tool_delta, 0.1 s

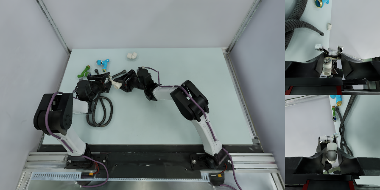R -161 750 534, -86 23 46, 15 97 -22, 38. L -213 744 560, 29 25 92, -12 -95 30, 57. Camera 853, -2 86 51, 100 2 0

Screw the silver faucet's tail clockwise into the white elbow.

R497495499502498500462 L496504492481498498459
